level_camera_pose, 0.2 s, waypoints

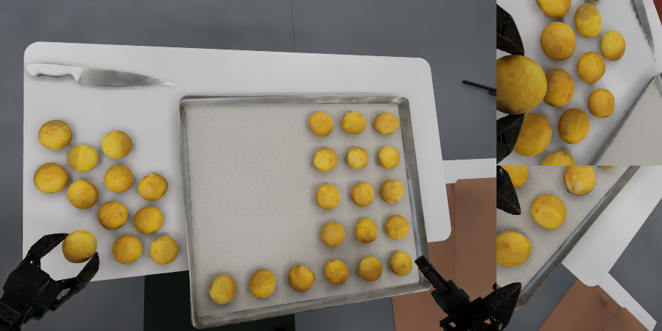R 659 733 -168, 35 87 36, 72 0 -69, 83. L -193 785 -89, 36 77 52, 83 0 -56, 69. Camera 857, 22 97 12, 97 -23 0
R665683208535587536572500431083 L452696228536577552583500444069

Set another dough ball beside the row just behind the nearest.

L453696229537577553583500444067
